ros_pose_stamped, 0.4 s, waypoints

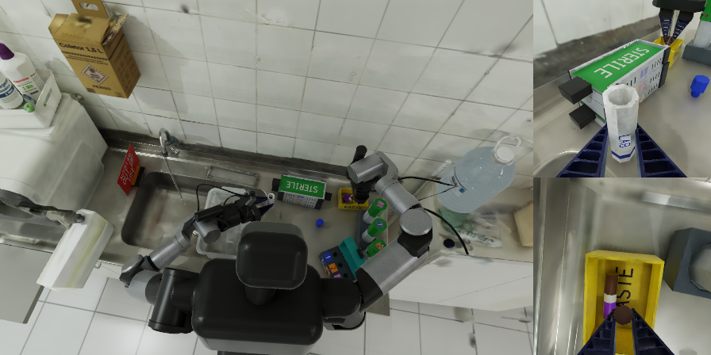R 448 -362 54, 9 -17 -98, -99 -10 -7, 17. L 397 -16 77, 51 -82 -26, -85 -52 0, 28. Camera -109 -14 1239, 47 1 -88, 5 -100 1
right_pose: {position: {x: 0.4476, y: -0.3617, z: 0.0543}, orientation: {x: 0.737, y: -0.669, z: 0.091, w: 0.033}}
right_gripper: {position: 0.0169}
left_pose: {position: {x: 0.3968, y: -0.0155, z: 0.0766}, orientation: {x: 0.693, y: -0.385, z: 0.531, w: 0.298}}
left_gripper: {position: 0.0278}

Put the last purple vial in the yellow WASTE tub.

right_pose: {position: {x: 0.4466, y: -0.3627, z: 0.0500}, orientation: {x: 0.735, y: -0.671, z: 0.091, w: 0.033}}
right_gripper: {position: 0.0279}
left_pose: {position: {x: 0.3969, y: -0.0154, z: 0.0766}, orientation: {x: 0.693, y: -0.385, z: 0.531, w: 0.299}}
left_gripper: {position: 0.0142}
